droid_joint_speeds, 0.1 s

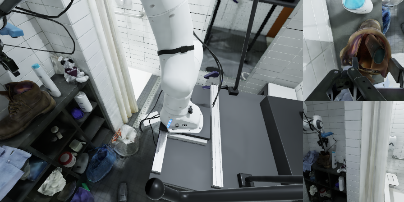R joints -7 23 17 -94 -11 124 -59, 695 81 562, 14 -4 -99, -94 30 -15, 54. Camera 14 428 997, 14 -59 -80, -97 -23 0

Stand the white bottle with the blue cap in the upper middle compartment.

[0.15, -0.11, -0.04, -0.16, -0.52, -0.04, -0.15, 0.38]
